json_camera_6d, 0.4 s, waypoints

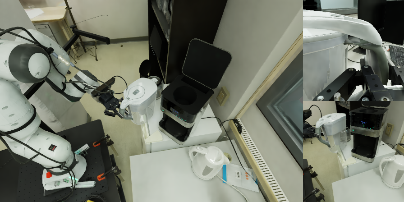R -143 71 821, 75 57 -34, -66 60 -46, 26. Camera 943, 0 -61 -80
{"arm": {"position": [-0.143, 0.071, 0.821], "rotation": [0.057, -0.565, -0.823, -0.662, 0.596, -0.455], "gripper": 0.026}}

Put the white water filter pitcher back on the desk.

{"arm": {"position": [-0.205, 0.186, 0.721], "rotation": [0.024, -0.539, -0.842, -0.861, 0.417, -0.291], "gripper": 0.000}}
